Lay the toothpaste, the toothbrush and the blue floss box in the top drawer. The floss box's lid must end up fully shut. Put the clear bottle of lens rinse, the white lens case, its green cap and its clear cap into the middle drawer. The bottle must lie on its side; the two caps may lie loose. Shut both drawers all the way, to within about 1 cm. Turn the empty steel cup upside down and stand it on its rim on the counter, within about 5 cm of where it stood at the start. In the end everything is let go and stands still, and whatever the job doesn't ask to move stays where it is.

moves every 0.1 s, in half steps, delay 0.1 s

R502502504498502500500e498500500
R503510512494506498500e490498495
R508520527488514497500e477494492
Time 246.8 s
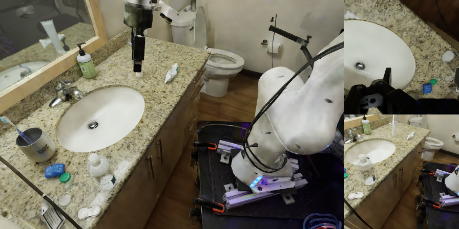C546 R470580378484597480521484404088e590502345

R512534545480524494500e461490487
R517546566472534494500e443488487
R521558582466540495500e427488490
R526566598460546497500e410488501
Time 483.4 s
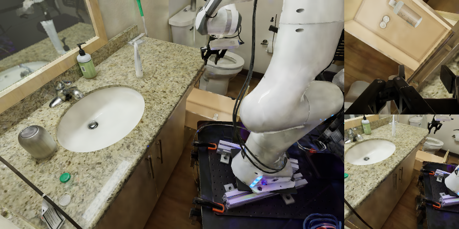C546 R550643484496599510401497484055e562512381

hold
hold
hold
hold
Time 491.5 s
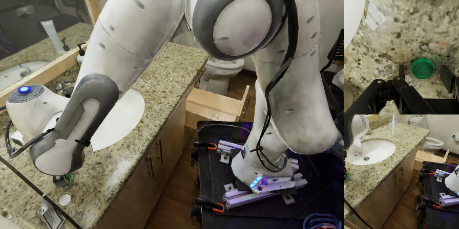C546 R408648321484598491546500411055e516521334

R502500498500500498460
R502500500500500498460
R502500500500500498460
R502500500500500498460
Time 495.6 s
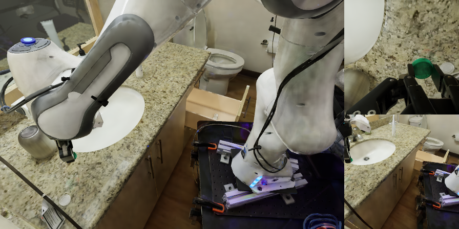C546 R420625327484598491546500411031e535508336

R496500500
R496498500
R496498500
hold
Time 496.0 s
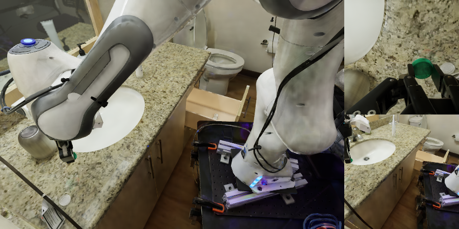C546 R419626327484598491546500411031e535508336

hold
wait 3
R503500512500504498490e500500502
R506504551500516496490e499500510
R513510609500532494490e500500524
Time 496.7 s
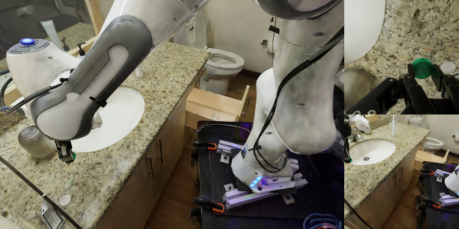C546 R419626328484598491546500411031e534508337

R528516677501554490490e503500540
R552524741501576488490e508498555
R586530790503594484490e515498565
R577522713503572486490e514496547
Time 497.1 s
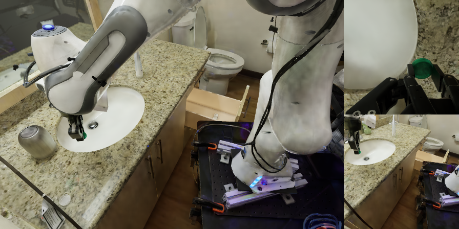C546 R421628354485599495522498402031e534508342

R610524726503582486490e522496550
R647526741503598484490e532494555
R626522681503578486490e529494541
R673524717503592484490e538494551
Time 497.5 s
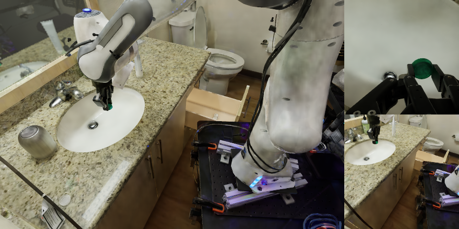C546 R435632393490599500479498402031e536508351

R720526731503608482490e548494556
R679520669503586484490e541494539
R728522681501598484490e551492544
R767522671501612482490e561492543
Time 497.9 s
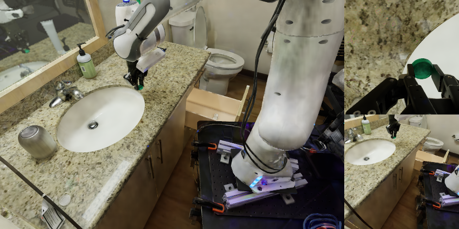C546 R462636427497600503438501422031e541508360

R711516618501588484490e550492530
R753518615501598484490e560492531
R781518595501608482490e566492528
R718514558501584484490e553492516
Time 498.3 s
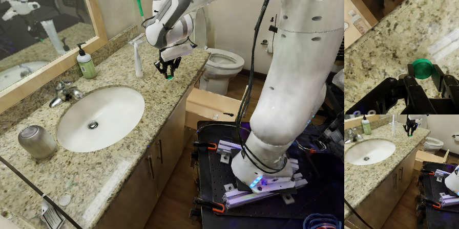C546 R498639452505600502408506460031e548508367

R745514546501588484490e561492515
R753512523499594484490e563490511
R772512506499602482490e568490508
R701506493499574486490e552490500
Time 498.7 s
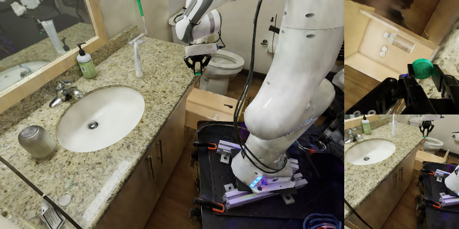C546 R536642463512599498401512506031e556508372

R682504479499568486490e549490494
R651502466499564486490e543490490
R636502461499558486490e537490487
R605500463499544490490e529490484
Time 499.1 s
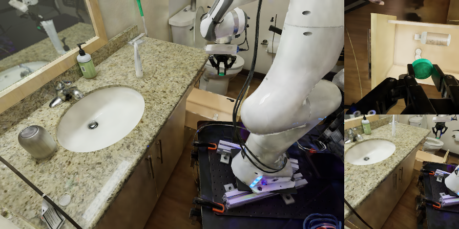C546 R566644464515599492410517539031e564508374

R561496467499528492490e519490484
R524494472500516494490
R504492474500510494490
R498492476500506494490
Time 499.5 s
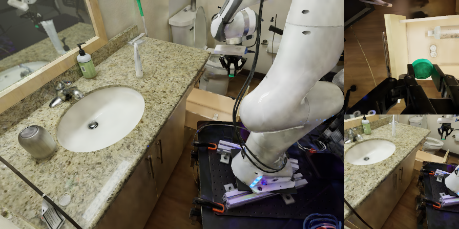C546 R576645462515598490416518551031e567508375

R498492476500504494490
R500490478500504494490
R500490480
R499490484
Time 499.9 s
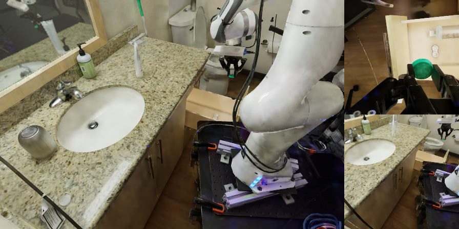C546 R576645461517598490417520552031e567508374

R501492490
R500496494
hold
hold
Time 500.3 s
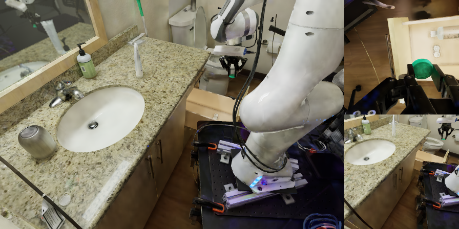C546 R576644459517598490418520553031e567507372

R502502502
R502502504
R502502504
R502502504
R502502504
R502502504
R502502504
R502502504
R502502504
R500502504
R500502504
R500502504
R500502504
R500502504
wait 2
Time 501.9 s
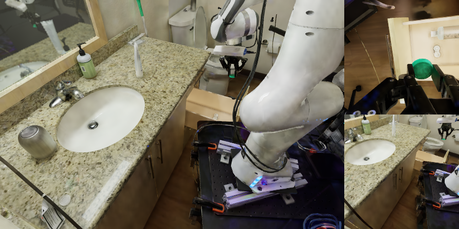C546 R576644459518598490418520553031e567507372

hold
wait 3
R502518504
R501534512
R502562522
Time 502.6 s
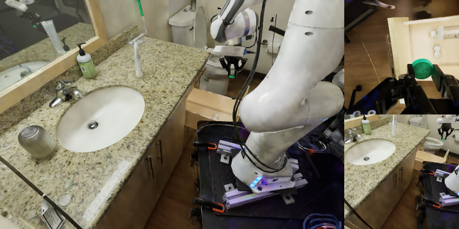C546 R576644459518598490418521553031e567507373

R503584532
R501578532
R501584536
R499586540
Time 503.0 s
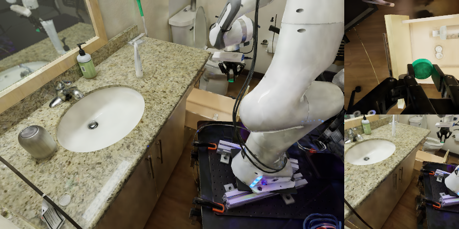C546 R577654461519597488418522552031e566512381

R497588542
R497594542
R498600544
R498598544
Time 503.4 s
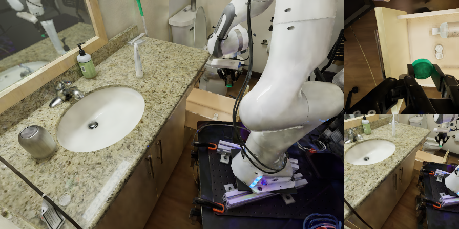C546 R578664465519597488418523552031e564518389

R499600542
R499602540
R501598536
R501600532
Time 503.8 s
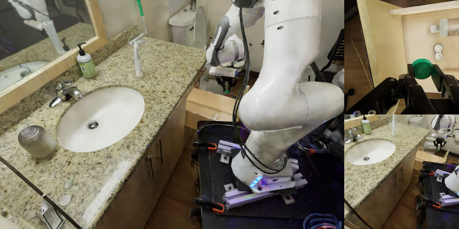C546 R578680469519597488418523552031e563529400

R502602530
R502598528
R502600524
R504602520
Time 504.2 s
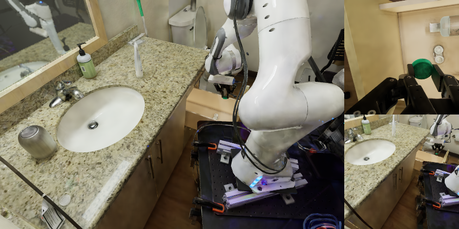C546 R579694471519597488418523552031e563540407

R504600518
R505600514
R505602514
R505598512506502502490
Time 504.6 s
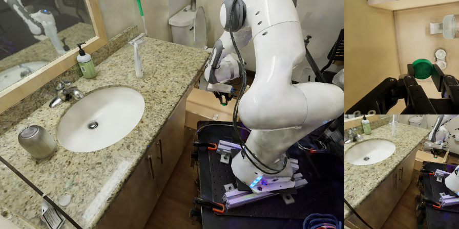C546 R580709471519597487417523552031e563551413

R507600513506502502490
R507600513506502502490
R507598513506502502490
R507600515506502502490
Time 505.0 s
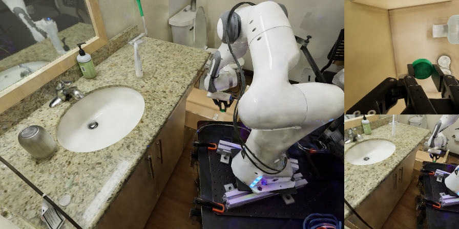C546 R581723470519597487417523551031e563563417

R507602515506502502490
R507586517506502502490
R507580517506502502490
R507574517506502502490
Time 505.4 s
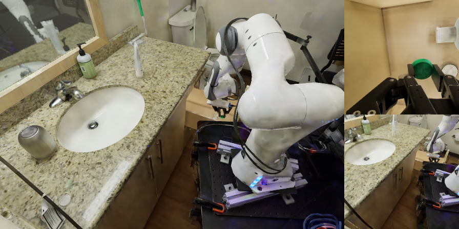C546 R582736470518597487417523551031e565575418

R505566516508502501490
R503558516508502501490
R503548514506502500490
R503540516506502500490
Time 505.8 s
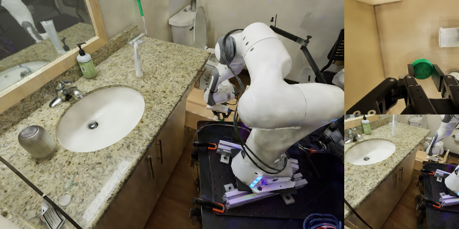C546 R583746469518597487417522551031e565584419

R505530516506504500490
R505524514506504500490
R503516512506504500522
R503508512506502500522
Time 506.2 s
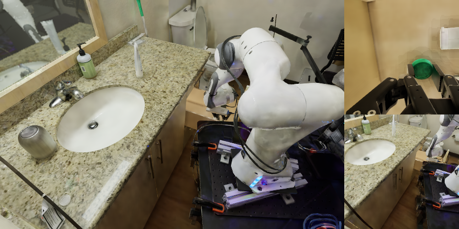C546 R583750470518598487417522551031e566589418

R501502512506502500522
R501500512504502500515
R501500510504502500506
R501500508
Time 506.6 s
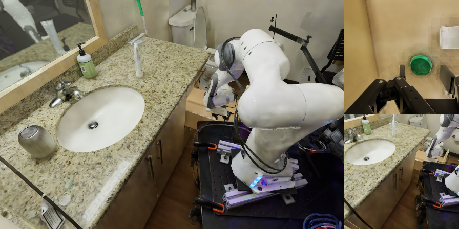C546 R583751470518598488417522551053e566590418

R501500506
R502500504
hold
hold
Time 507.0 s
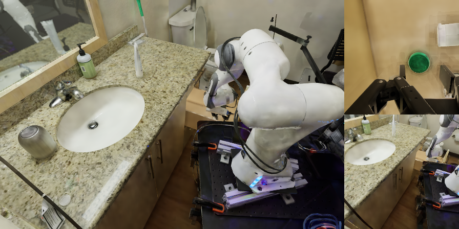C546 R583751471517598489418521553053e566590418

hold
hold
R502480500
R500462502
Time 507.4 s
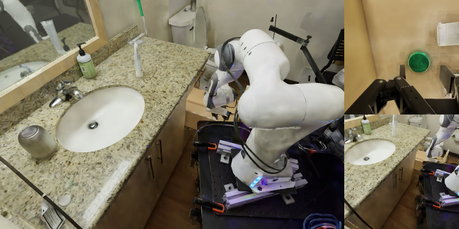C546 R583751472517598489418520553053e566590418

R496432502
R492402499
R488364495
R485336487
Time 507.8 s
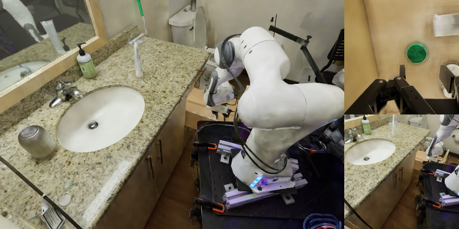C546 R583746475518598491417520553053e565585418

R484318481
R489356469492500501500
R489354461492500501500
R489352459492500501500
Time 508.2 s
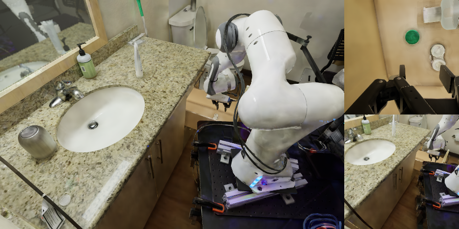C546 R581726479517598493417518553053e564568418

R487338461492500499500
R485324459492500499500
R487360459492500499500
R488358453492498499500
